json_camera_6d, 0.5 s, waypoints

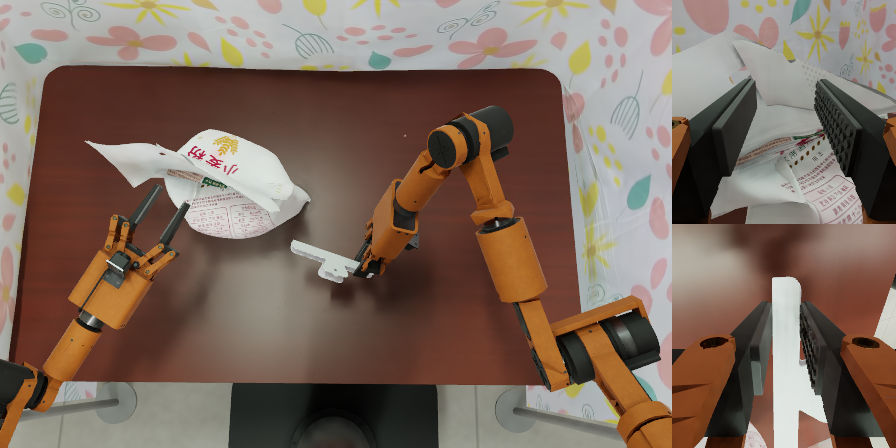R 44 66 965, -27 48 83, -10 85 -52, 18. L -243 -32 855, 53 -84 5, 85 53 -1, 39. Camera 1048, 0 -24 -97
{"right": {"position": [0.044, 0.066, 0.965], "rotation": [0.958, 0.224, 0.180, -0.099, 0.846, -0.523], "gripper": 0.018}, "left": {"position": [-0.243, -0.032, 0.855], "rotation": [0.019, -0.050, -0.999, 0.846, 0.534, -0.011], "gripper": 0.039}}

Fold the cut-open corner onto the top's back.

{"right": {"position": [0.041, 0.068, 0.964], "rotation": [0.942, 0.291, 0.168, -0.158, 0.823, -0.545], "gripper": 0.012}, "left": {"position": [-0.242, -0.032, 0.857], "rotation": [0.019, -0.055, -0.998, 0.846, 0.534, -0.013], "gripper": 0.040}}
